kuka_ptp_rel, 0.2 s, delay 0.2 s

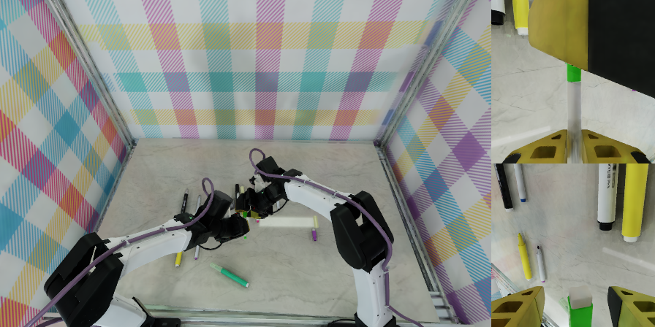R joints 34 120 89 -36 -35 40, 345 35 86, -5 65 -76, 0 -76 -65, 43. L joints -39 88 48 -10 14 -53, 279 33 96, 33 -57 -76, 6 -79 61, 8. Camera -80 4 868, 63 3 -77, 3 -100 -2

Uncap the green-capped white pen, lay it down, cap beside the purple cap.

R: PTP_REL {A1 0.04, A2 -0.07, A3 -0.10, A4 0.12, A5 0.03, A6 0.15}
R: GRIP(38.2)
L: PTP_REL {A1 0.00, A2 0.00, A3 0.00, A4 0.06, A5 0.00, A6 0.00}
L: GRIP(0.0)
